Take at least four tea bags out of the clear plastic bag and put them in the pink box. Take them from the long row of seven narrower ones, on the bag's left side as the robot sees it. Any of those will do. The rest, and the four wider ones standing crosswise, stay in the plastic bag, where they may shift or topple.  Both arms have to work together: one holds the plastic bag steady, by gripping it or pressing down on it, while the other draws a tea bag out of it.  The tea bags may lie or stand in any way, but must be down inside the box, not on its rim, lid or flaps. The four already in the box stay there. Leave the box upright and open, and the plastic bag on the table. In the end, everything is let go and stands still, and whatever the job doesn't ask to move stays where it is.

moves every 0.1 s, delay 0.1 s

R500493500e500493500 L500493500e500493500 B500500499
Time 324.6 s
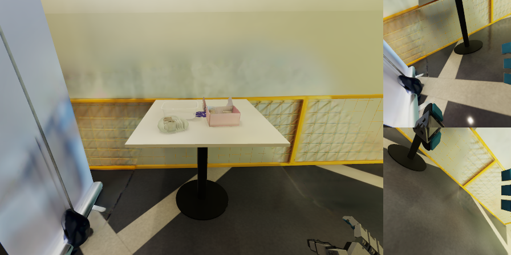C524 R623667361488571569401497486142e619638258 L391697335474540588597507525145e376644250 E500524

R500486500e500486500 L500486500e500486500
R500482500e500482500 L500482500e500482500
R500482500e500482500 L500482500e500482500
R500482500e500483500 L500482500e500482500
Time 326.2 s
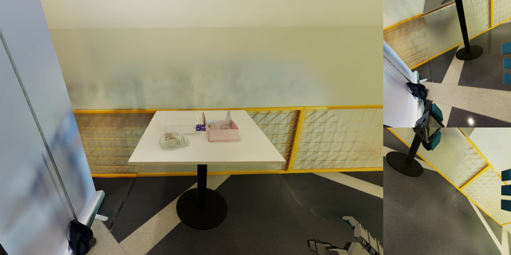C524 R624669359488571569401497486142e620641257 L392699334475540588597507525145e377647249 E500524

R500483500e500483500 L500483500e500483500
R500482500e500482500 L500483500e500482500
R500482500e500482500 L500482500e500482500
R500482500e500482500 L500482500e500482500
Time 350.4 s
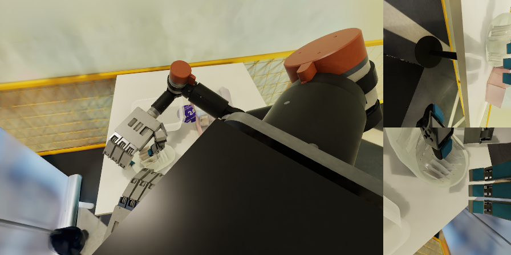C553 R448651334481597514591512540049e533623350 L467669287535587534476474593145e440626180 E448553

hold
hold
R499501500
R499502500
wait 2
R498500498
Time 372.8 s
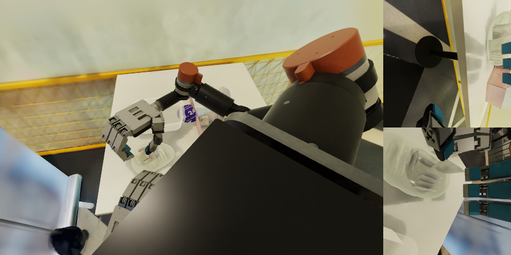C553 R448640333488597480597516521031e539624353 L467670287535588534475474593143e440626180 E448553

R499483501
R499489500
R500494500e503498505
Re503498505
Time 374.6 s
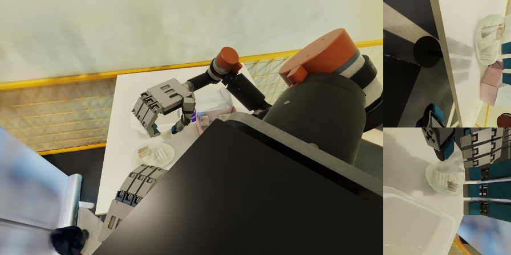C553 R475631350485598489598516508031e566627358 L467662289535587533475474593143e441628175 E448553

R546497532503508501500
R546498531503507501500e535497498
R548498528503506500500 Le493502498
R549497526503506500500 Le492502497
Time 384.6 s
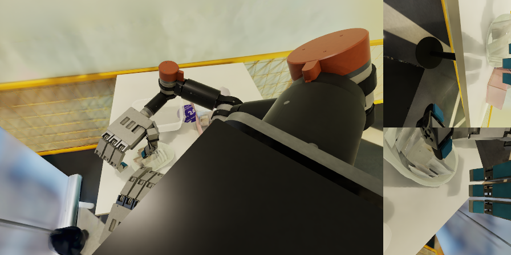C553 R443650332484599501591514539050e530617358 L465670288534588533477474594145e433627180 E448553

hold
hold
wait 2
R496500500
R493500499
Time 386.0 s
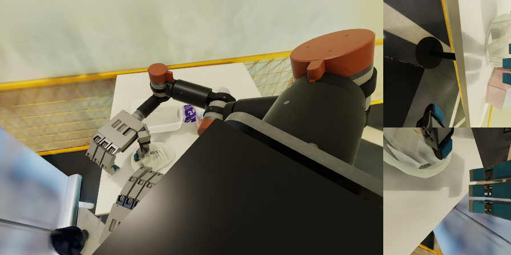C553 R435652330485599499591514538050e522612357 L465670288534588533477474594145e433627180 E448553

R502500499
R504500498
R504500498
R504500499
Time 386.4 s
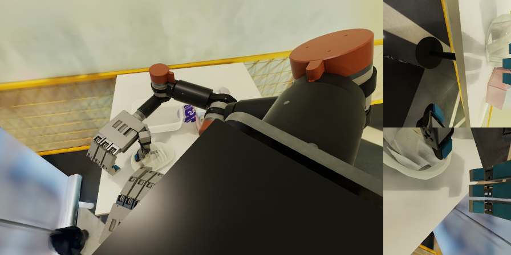C553 R436652329485599499591514538050e524613357 L465670288534588533477474594145e433627180 E448553

R505500500e509502505
R505501501e509502506
R504502501
hold
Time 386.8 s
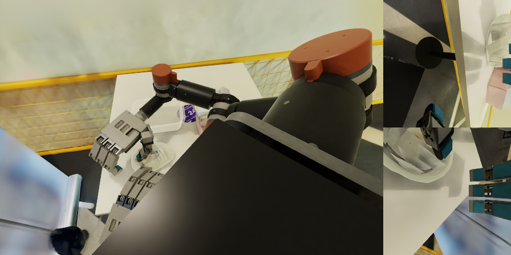C553 R438652329485599499591514538050e526614358 L465670288534588533477474594145e433627180 E448553

R500498500
R500496500
R505497505
R510499509
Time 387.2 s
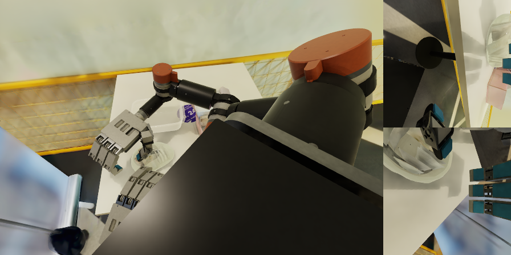C553 R438651329485599499591514538050e526614358 L465670288534588533477474594145e433627180 E448553

R511500510
R511501511
R506503506
R501504501
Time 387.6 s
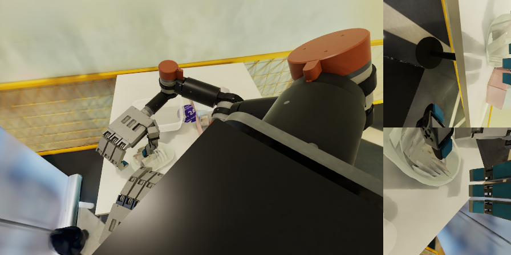C553 R443651334485599499591514538050e530615360 L465670288534588533477474594145e433627180 E448553

R500502500
hold
R500500498
R500500495
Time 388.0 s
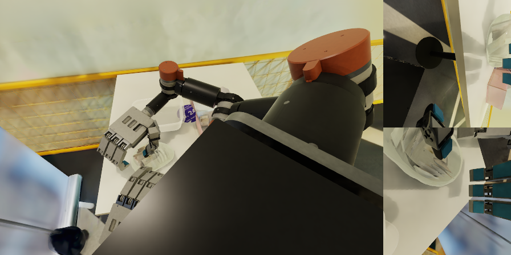C553 R443652334485599499591514538050e530615360 L465670288534588533477474594145e433627180 E448553

R500500494
R499500495
R498500495
R497500495
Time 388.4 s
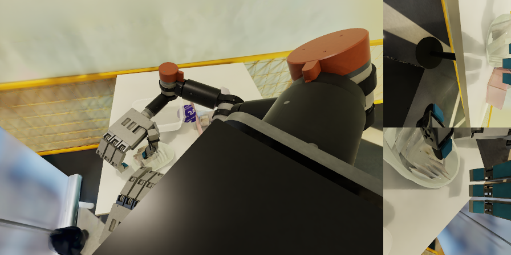C553 R443652332485599499591514538050e530616359 L465670288534588533477474594145e433627180 E448553

R498500498
R500499500
R500498500
R500498500
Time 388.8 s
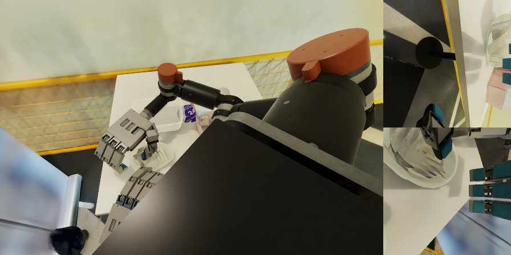C553 R442652331485599499591514538050e530616358 L465670288534588533477474594145e433627180 E448553

R502496500
R503495501
R501497501e504499505
Re503498505
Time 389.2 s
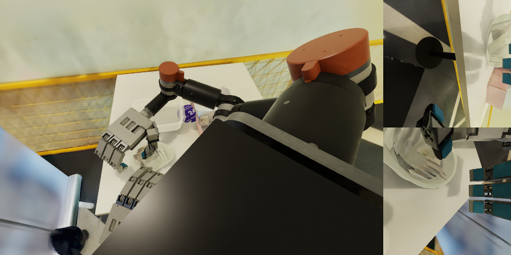C553 R443650331485599499591514538050e531616359 L465670288534588533477474594145e433627180 E448553

hold
hold
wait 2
R498500502
R495500505500501500500
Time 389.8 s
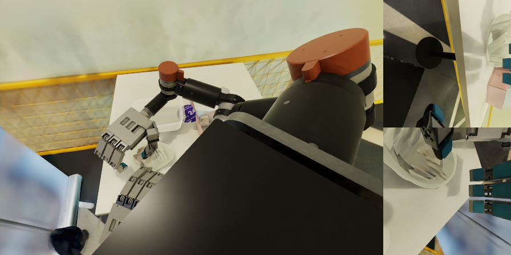C553 R443650331485599499591514538050e531616360 L465670288534588533477474594145e433627180 E448553

R491499507501501500500
R489499508501501500500
R491502506
R494504504501501500500
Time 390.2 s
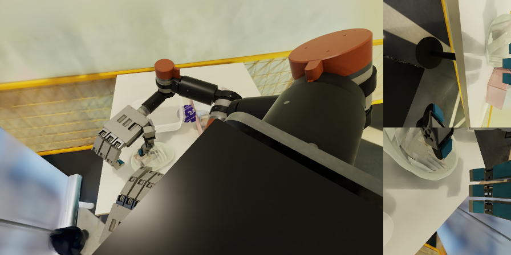C553 R439651334485599501592514537050e528613361 L465670288534588533477474594145e433627180 E448553

R497504502
R500504500
hold
hold
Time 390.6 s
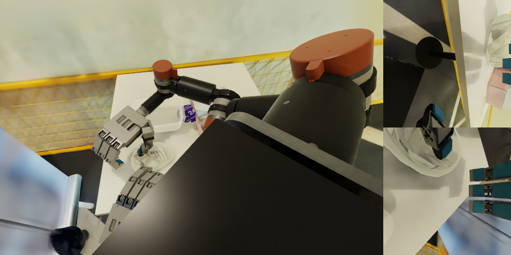C553 R438652335485599502592513536050e526612361 L465670288534588533477474594145e433627180 E448553

R501500498
R502500496
R502500495
R503500494
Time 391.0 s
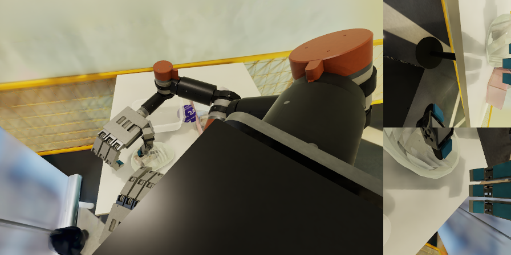C553 R438652334485599502592514536050e527613360 L465670288534588533477474594145e433627180 E448553

R503501493
R502501493
R502500493
R501500494
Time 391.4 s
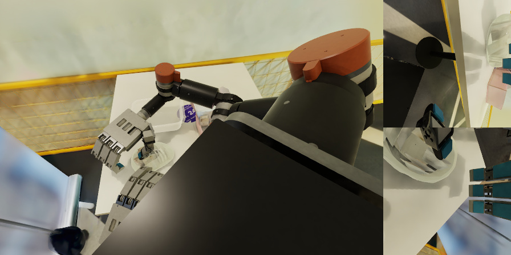C553 R439652331485599502592513536050e529615359 L465670288534588533477474594145e433627180 E448553

R501501496
R500501496
R500500498
hold
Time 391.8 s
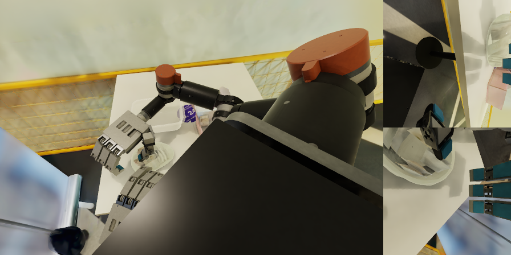C553 R439652329485599502592513536050e530616358 L465670288534588533476474594145e433627180 E448553

hold
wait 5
R500496500
R501493500
R504496503495502499500
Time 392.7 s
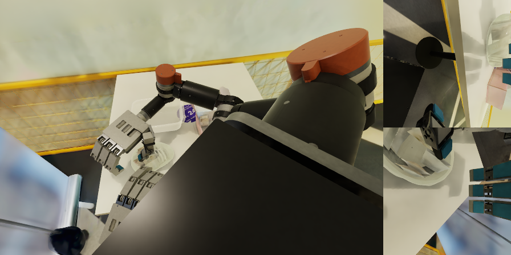C553 R439652329485599501592513536050e530616358 L465670288534588533476474594145e433627180 E448553

R507499506490504498500
R510500508487506498500
R512501510485507497500
R509501508488505497500
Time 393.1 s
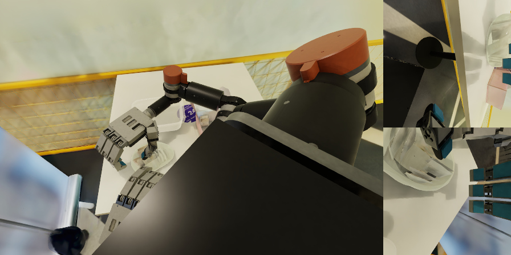C553 R443651332487598486595516528050e534618359 L465670288534588533476474594145e433627180 E448553

R506500505492504498500
R503500502496502499500
hold
hold
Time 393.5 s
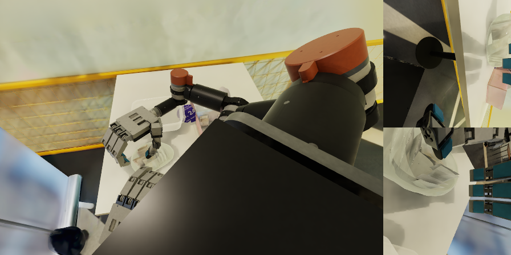C553 R445651334489597477596516521050e536619359 L465670288534588533476474594145e433627180 E448553

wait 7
R499502502499500500500
R498504503498499499500
R498506501
R499508500
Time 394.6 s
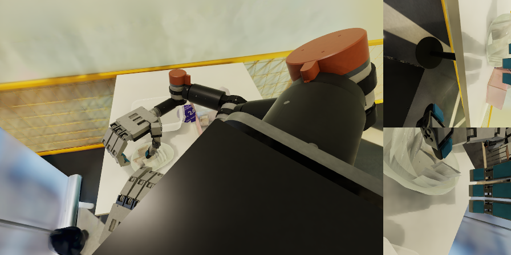C553 R449656332490596475596516524050e538621359 L471673286534588533475474593145e441630177 E448553

R499506499
R498503499
hold
hold
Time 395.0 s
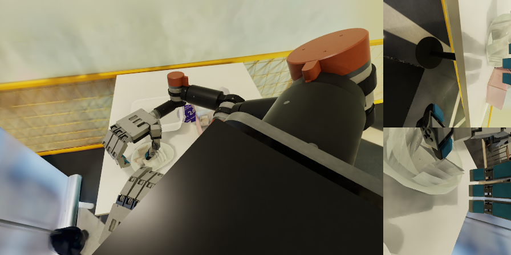C553 R449658331490596475596516524050e536620359 L471673286534588533475474593145e441630177 E448553

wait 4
R500501499
R501502499
hold
hold
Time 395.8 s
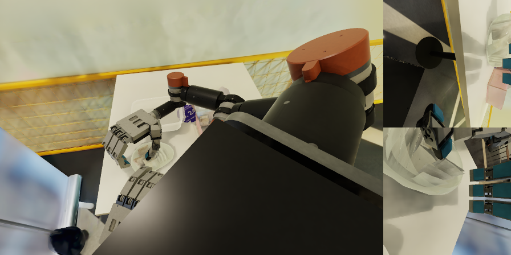C553 R449658331490596475596516524050e536620359 L471673286534588533475474593145e441630177 E448553

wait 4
R500499500500500500492
R500499501500500501492
R500500501500500501488
R499499500500500500492
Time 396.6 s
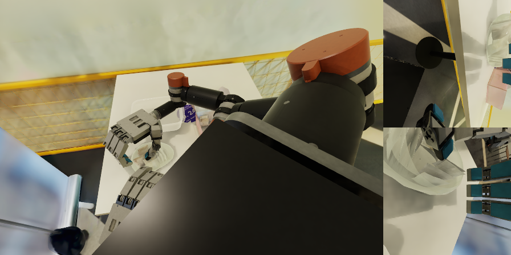C553 R449659331490596475596517524037e536620359 L471673286534588533475474593145e441630177 E448553

hold
hold
R502497501
R503494502
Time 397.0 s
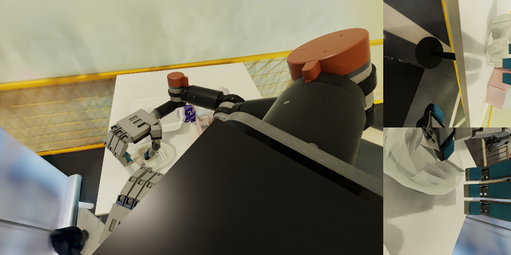C553 R449658331490596475596517524033e536620359 L471673286534588533475474593145e441630177 E448553

R504494503
R505493504
R504487502
R501483501
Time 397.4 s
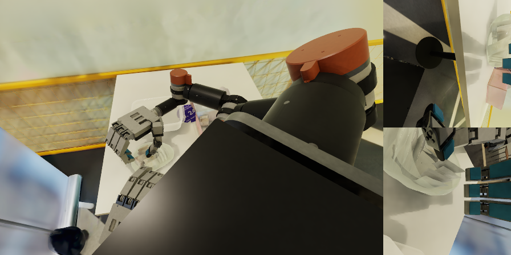C553 R451654332490596474596517524033e539622359 L471673286534588533475474593145e441630177 E448553

R500478501
R500472500
R500474500
R500477500
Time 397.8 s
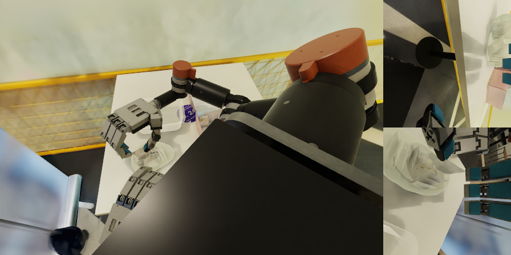C553 R451645332490596474596516524033e542622360 L471673286534588533475474593145e441630177 E448553

R500483500
R500489501
R500495501
hold
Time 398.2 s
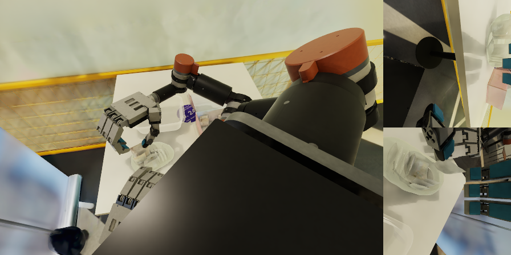C553 R447634335489596475596517522033e540619363 L465670288534588533476474594145e433627180 E448553

hold
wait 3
R505499502500501500500 L500495500
R510499505501502500500 L501490500
R517499509502503500500 L501488501
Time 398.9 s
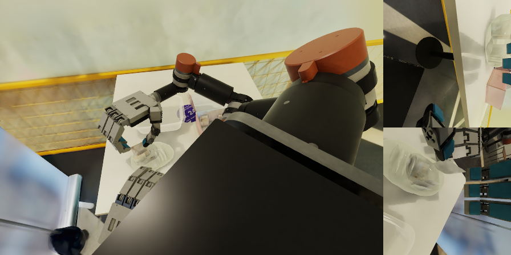C553 R448634336489596475596517521033e542619363 L465668288535588532476475594144e434627179 E448553

R522499512502504500500 L501486502
R530499517502505500500 L500487504
R537498520502506500500 L500489505
R543498523503507500500 L500494503
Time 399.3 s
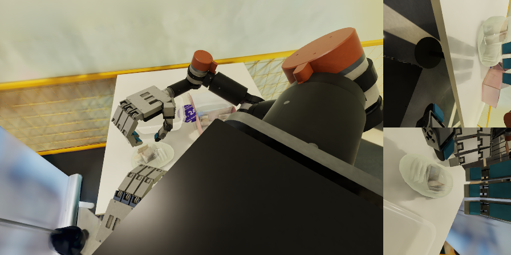C553 R459632342487597479598516515033e555622364 L465663290534588532476475594143e435629175 E448553

R547498525504508500500
R548498526504508500500
R549498527504508500500
R550498526504508500500
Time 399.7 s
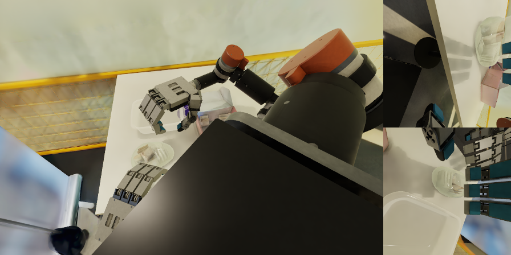C553 R481635349485598485598516508033e579627364 L470665288534588533475475593143e443632172 E448553

R550498525504508500500e546496487
R551499523503507500500e541494486
R552498520502505500500
R553499518
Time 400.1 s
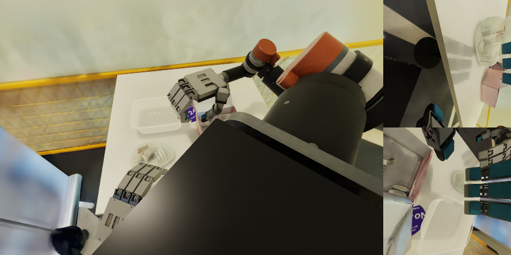C553 R507633361483598493599517497033e601624359 L471665288534588533475475593143e442632173 E448553

R553500516
R546512513
R539525510
R521532505
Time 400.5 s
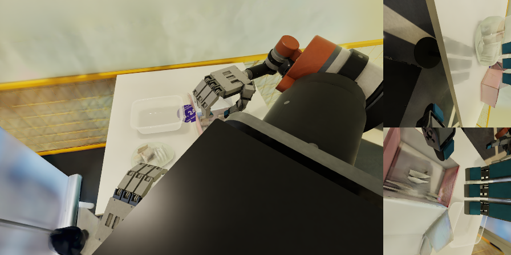C553 R528637367483598494599517496033e612620355 L471665288534588533475475593143e442632173 E448553

R505536501
R501529499
R500523500
R499517500
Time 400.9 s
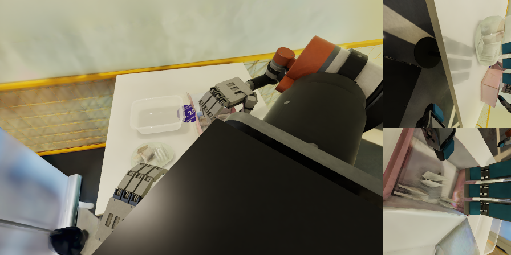C553 R532651368483598494599516495033e611622353 L471665288534588533475475593143e442632173 E448553

R500512499
R500506499
hold
hold
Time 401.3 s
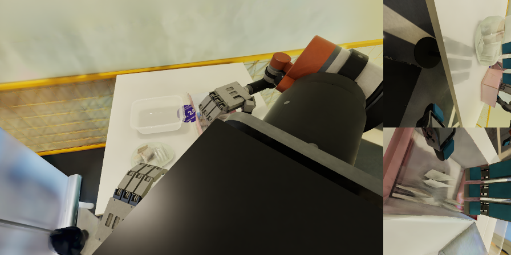C553 R532655368483598494599516495033e610623352 L471665288534588533475475593143e442632173 E448553

hold
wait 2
R500500500500500500519
R500500500500500500518
R500500500500500500508
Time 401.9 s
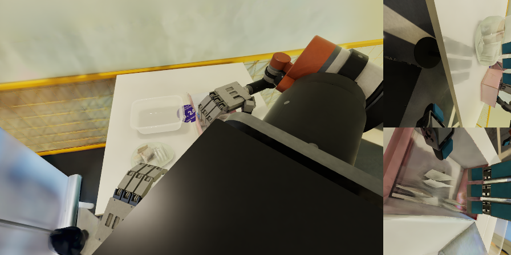C553 R532655368483598494599516495043e610623352 L471665288534588533475475593143e442632173 E448553

hold
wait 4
R500495500
R500490500
R500482501
